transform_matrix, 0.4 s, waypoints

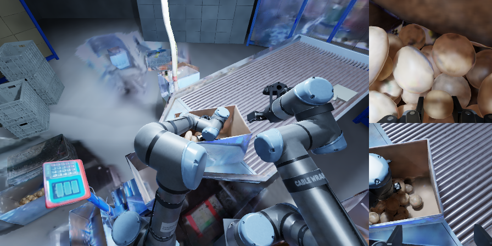R 377 -302 450, 47 2 -88, 2 -100 -1, 88. L 519 -78 88, 8 28 -96, 48 -85 -21, 38. Camera -114 15 973, 67 2 -74, 2 -100 -1
right matrix: 0.880 0.024 0.474 0.377 0.015 -1.000 0.023 -0.302 0.475 -0.013 -0.880 0.450; gripper: 0.088
left matrix: 0.874 0.479 0.083 0.519 0.440 -0.853 0.281 -0.078 0.206 -0.209 -0.956 0.088; gripper: 0.038

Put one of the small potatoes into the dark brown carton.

left matrix: 0.875 0.478 0.078 0.518 0.439 -0.851 0.288 -0.078 0.204 -0.218 -0.954 0.085; gripper: 0.000
